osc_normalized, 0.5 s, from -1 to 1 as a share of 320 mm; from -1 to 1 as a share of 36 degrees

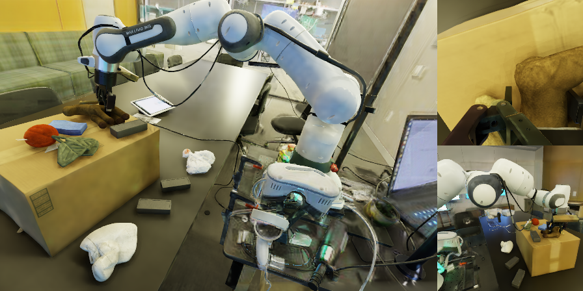R 801 4 288, 7 12 -99, -86 51 -1, 56. Camera 180 661 691, 17 -84 -52, -95 -28 15

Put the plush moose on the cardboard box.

[-0.027, -0.021, 0.201, 0.000, 0.000, 0.000, -0.37]
